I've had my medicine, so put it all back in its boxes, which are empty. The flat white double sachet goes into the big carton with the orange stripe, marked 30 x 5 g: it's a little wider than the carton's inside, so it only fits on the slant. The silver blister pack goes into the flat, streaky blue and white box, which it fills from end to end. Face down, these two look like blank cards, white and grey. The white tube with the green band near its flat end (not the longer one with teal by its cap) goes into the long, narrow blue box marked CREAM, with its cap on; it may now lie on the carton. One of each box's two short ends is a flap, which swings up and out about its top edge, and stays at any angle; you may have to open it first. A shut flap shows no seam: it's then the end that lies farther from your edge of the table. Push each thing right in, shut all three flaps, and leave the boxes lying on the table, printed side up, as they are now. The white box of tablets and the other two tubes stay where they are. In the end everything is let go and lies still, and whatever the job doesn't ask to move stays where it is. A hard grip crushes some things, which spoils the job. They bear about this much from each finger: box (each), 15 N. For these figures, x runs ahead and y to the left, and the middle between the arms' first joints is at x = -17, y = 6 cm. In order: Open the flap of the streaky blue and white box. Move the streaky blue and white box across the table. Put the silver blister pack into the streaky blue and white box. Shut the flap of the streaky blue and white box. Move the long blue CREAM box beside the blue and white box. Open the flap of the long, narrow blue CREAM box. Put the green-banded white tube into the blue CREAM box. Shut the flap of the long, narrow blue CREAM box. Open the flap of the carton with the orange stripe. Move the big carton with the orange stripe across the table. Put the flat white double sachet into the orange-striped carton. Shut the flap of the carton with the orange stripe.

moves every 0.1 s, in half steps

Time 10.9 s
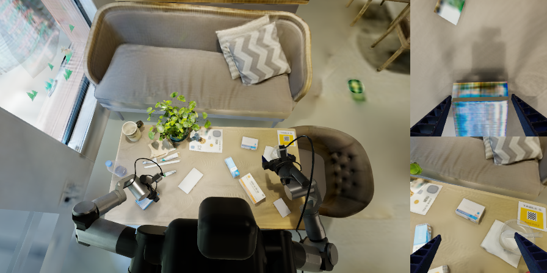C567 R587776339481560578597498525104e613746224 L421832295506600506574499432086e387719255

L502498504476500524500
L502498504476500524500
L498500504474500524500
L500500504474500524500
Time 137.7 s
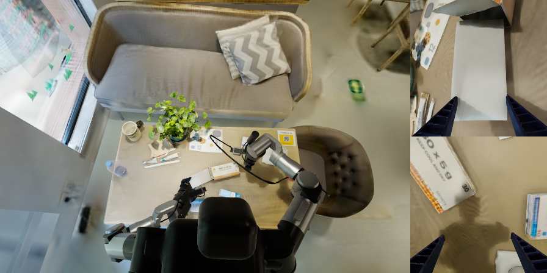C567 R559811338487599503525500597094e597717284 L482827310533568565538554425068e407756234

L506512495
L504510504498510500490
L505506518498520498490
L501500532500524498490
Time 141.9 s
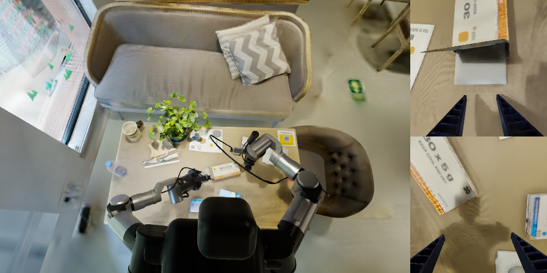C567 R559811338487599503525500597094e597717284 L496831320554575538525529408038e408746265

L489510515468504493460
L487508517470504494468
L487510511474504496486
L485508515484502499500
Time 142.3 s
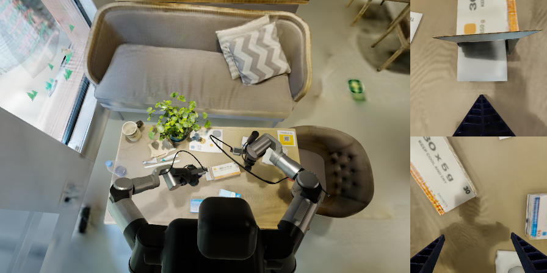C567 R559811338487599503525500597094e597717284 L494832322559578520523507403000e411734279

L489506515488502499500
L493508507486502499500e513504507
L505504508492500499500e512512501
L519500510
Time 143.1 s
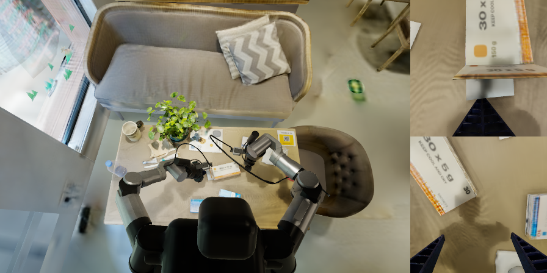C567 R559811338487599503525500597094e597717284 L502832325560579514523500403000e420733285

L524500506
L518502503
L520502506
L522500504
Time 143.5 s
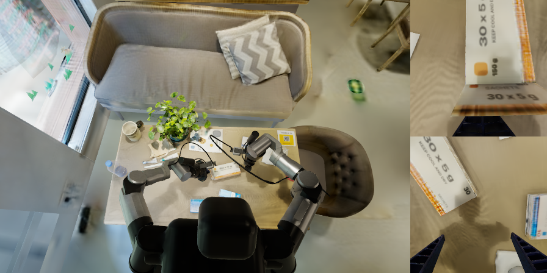C567 R559811338487599503525500597094e597717284 L507832327560579514523500403000e424734287

L512500503
L510500501
L510500501
L512500501
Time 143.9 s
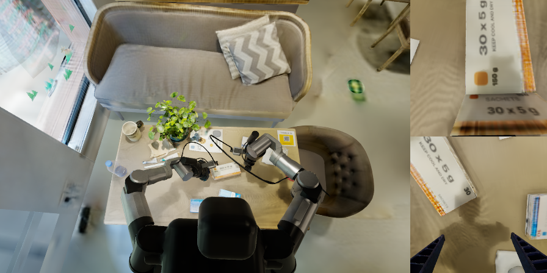C567 R559811338487599503525500597094e597717284 L510831327560579514523500403000e426734288

L508502503
L508500503
L510500503
L510500501
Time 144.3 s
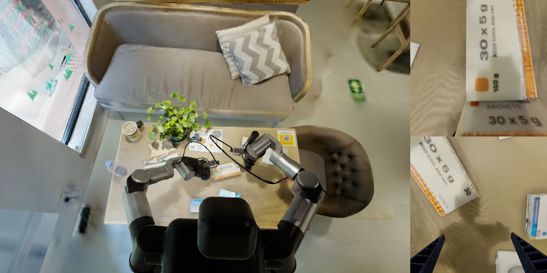C567 R559811338487599503525500597094e597717284 L511831328560579514523500403000e427734289

L504500500
hold
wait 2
L491484493498500506500
L481466484497500512500
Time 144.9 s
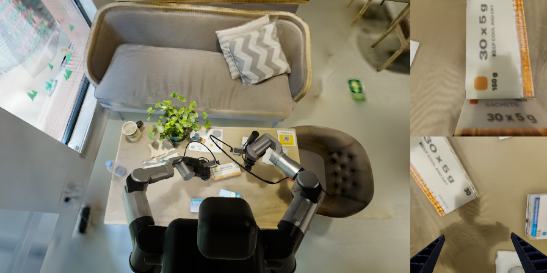C567 R559811338487599503525500597094e597717284 L511831327559580514524499403000e427732289

L476448478499502516500
L472442470497504518500
L472438472497504518500
L472438474497502518500
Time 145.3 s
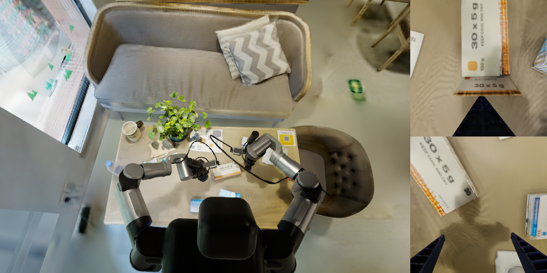C567 R559811338487599503525500597094e597717284 L505819323548587511523500403000e423721292

L485440483494502526500
L498440494493502532500
L524450506496502524500
L535466509497502516500
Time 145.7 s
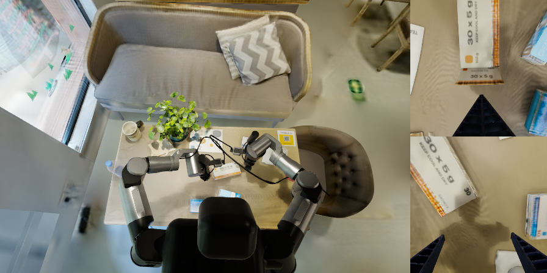C567 R559811338487599503525500597094e597717284 L504808320529596506523499403000e430711297

L545486514499500508500e553508512
L551494516e548518508
L531508509
L514514505
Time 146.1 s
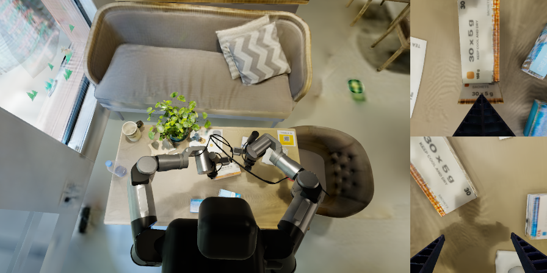C567 R559811338487599503525500597094e597717284 L512808323527596507523500403000e439713299

L502526502
L498534498
L482530495
L473520492
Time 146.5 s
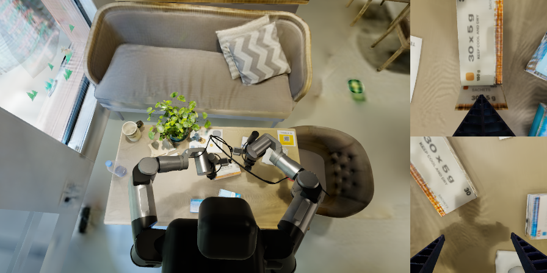C567 R559811338487599503525500597094e597717284 L510813323527596507523500403000e438716298

L463518491
L463520487
L467532489
L477540490
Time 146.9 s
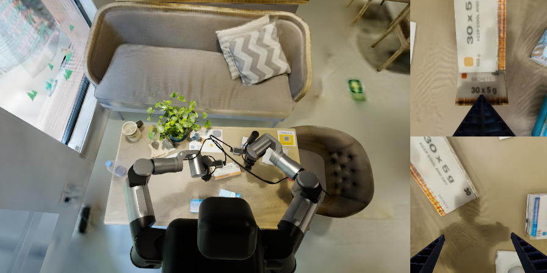C567 R559811338487599503525500597094e597717284 L504818321527596507523500403000e434718297

L486548495
L496550498
L510546499
L516540503e525538492
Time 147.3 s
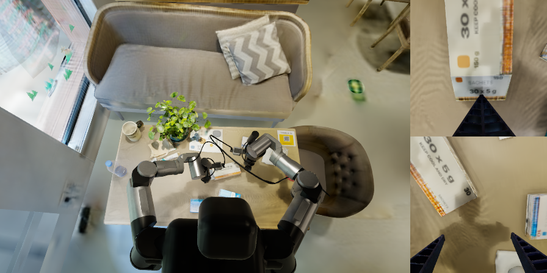C567 R559811338487599503525500597094e597717284 L503826321527596506523500403000e435723296

L512524503e515528493
L510514503
L516512505
L520514504
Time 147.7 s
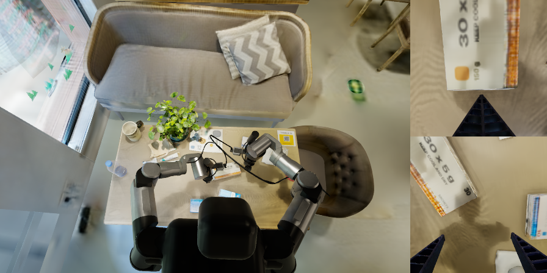C567 R559811338487599503525500597094e597717284 L506831321527596506522500403000e439727295

L518512503
L512508503
L510506503
L512508503
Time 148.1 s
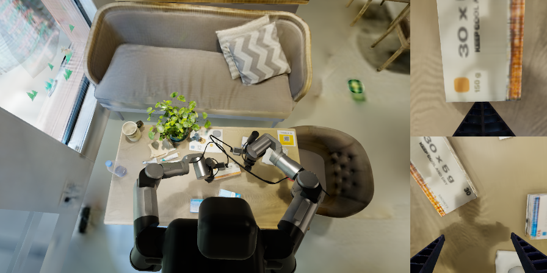C567 R559811338487599503525500597094e597717284 L509832322526596507522500403000e442729295

L512508501
L510506501
L510504501
L510506501
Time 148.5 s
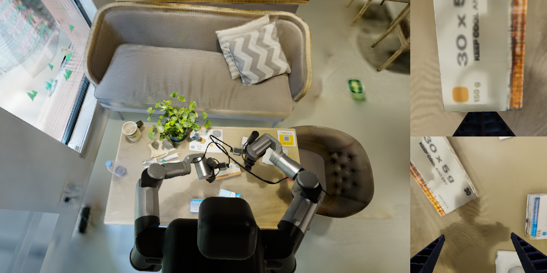C567 R559811338487599503525500597094e597717284 L510834322526596507523500403000e444730295

L510506501
L508504501
L504500500
hold
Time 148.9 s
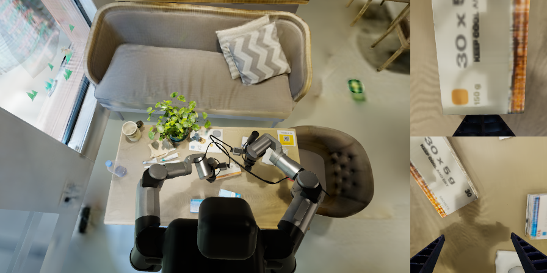C567 R559811338487599503525500597094e597717284 L511834323526596507523500403000e445730294

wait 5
L492492497
L482484495
L476466496
L474450496
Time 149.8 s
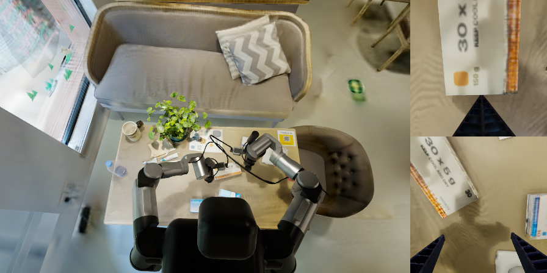C567 R559811338487599503525500597094e597717284 L508829321527596506523500403000e439727295

L462440499500500500540
L448436500500500500540
L436456501500500502540
L434476501500502500530
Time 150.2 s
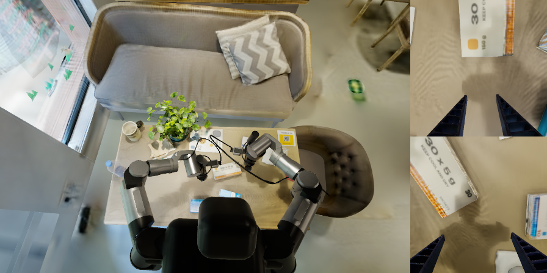C567 R559811338487599503525500597094e597717284 L496819322527596506523500403048e428719295

L430488498500500500517e440490479
L456494498500500500507
L466496497
L462494501
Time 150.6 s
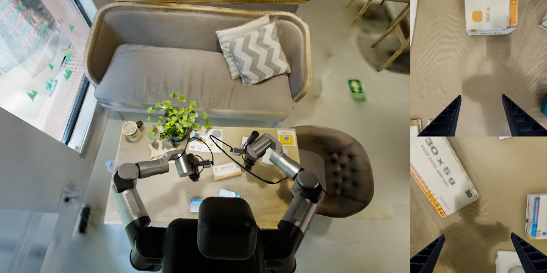C567 R559811338487599503525500597094e597717284 L488817322528596506522500402059e420717292

L458494503
L470494500
L476496500
L478498500
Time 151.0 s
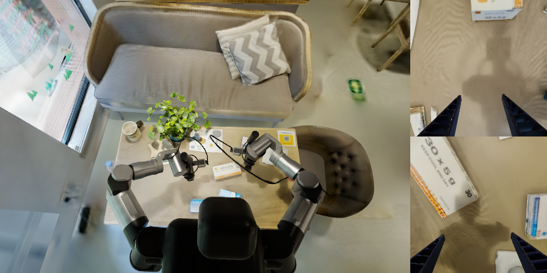C567 R559811338487599503525500597094e597717284 L481816322527596506522500402059e415715290

L488500499
L490498499
L490498499
L488498501
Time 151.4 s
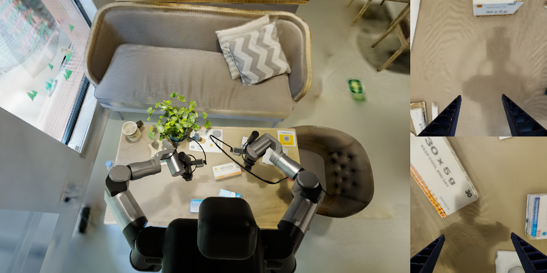C567 R559811338487599503525500597094e597717284 L478816322527596506522500403059e413714289

L488498499
L488496501
L488498501
L494498500
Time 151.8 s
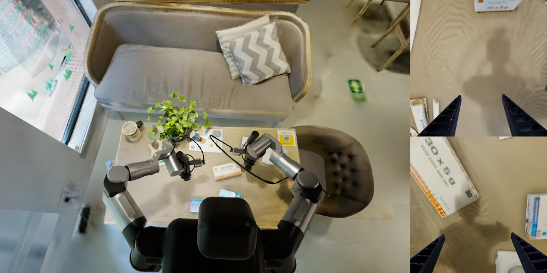C567 R559811338487599503525500597094e597717284 L476815322527596506522500403059e412714288

hold
hold
hold
hold
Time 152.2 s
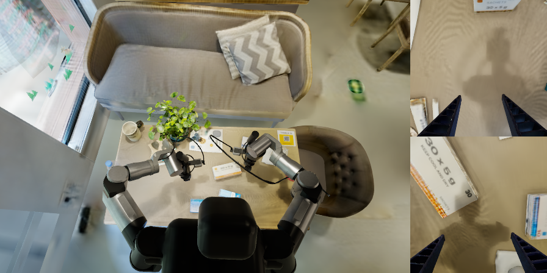C567 R559811338487599503525500597094e597717284 L476815322527596506522500402059e411714288

hold
hold
hold
hold
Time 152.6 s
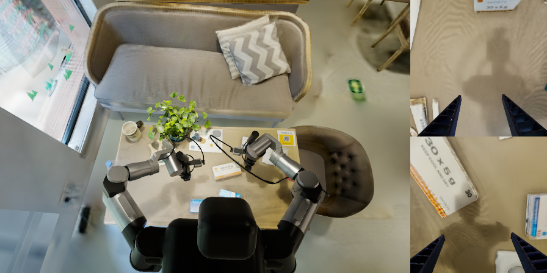C567 R559811338487599503525500597094e597717284 L476815322527596506522500403059e411714288

hold
hold
hold
hold
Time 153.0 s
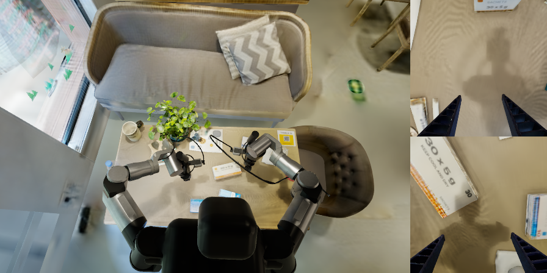C567 R559811338487599503525500597094e597717284 L476815322527596506522500403059e411714288

done
